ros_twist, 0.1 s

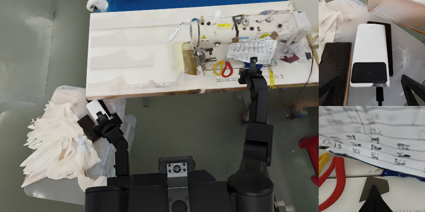R 610 -415 26, 79 1 -61, -1 -100 -2, 0. L 416 318 -52, 66 44 -61, 56 -83 -1, 92. Camera 8 39 1108, 37 -1 -93, -6 -100 -2

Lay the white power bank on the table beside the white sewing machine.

right_twist: {linear: {x: -0.003, y: -0.001, z: -0.013}, angular: {x: 0.00, y: 0.00, z: 0.00}}
right_gripper: {position: 0.000}
left_twist: {linear: {x: 0.000, y: 0.000, z: 0.000}, angular: {x: 0.00, y: 0.00, z: 0.00}}
left_gripper: {position: 0.092}
